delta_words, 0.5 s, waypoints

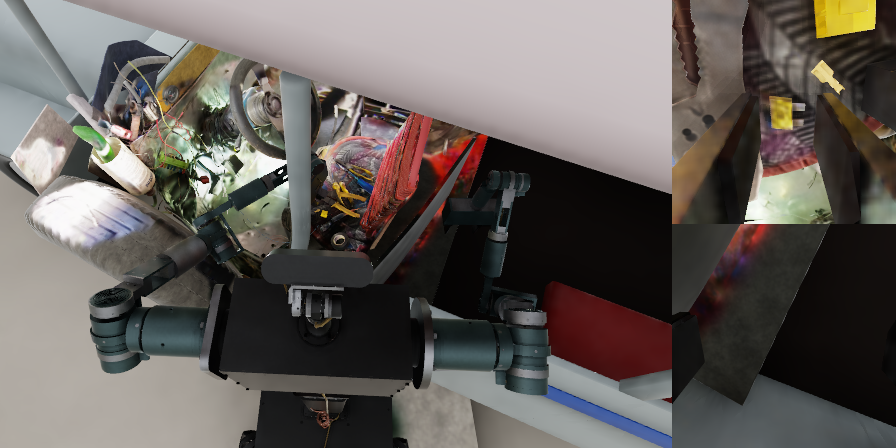R 398 1126 586, -2 100 3, 100 2 -1, 80. L -64 1221 748, 10 99 2, -45 7 -89, 24. Camera 1263, 1 88 47, 100 -1 0

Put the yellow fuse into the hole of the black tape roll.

L left 3 down 9 away 2 tipaway 0 close 1
